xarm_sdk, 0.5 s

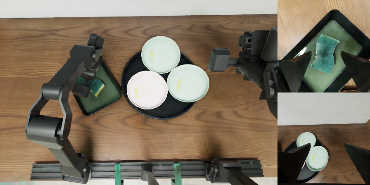R 358 -251 304, 77 1 -64, 0 -100 -1, 86. L 368 265 72, 9 36 -93, 97 -25 0, 74. Camera 63 34 781, 33 1 -95, 0 -100 0
right.set_servo_cartesian([357.5, -250.6, 304.1, -179.0, -49.9, -0.6])
right.set_gripper_position(850)
left.set_servo_cartesian([368.4, 264.6, 71.9, -179.8, -22.0, 75.5])
left.set_gripper_position(729)

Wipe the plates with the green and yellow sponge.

right.set_servo_cartesian([357.5, -250.4, 304.2, -179.0, -49.9, -0.5])
left.set_servo_cartesian([367.9, 264.8, 27.0, -179.8, -21.9, 75.6])
left.set_gripper_position(734)
